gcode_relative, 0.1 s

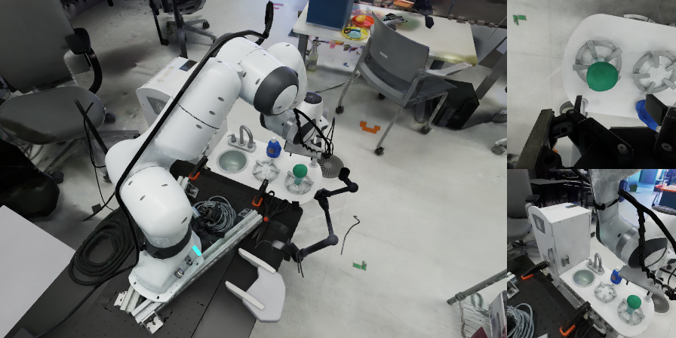R 605 -163 209, 11 2 -99, -22 98 0, 84. Camera -208 -369 1154, 55 29 -78, 47 -88 0

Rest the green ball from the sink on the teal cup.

G91 G1 X-0.6 Y0.0 Z0.9 A0.0 B0.0 C0.0 S84.3
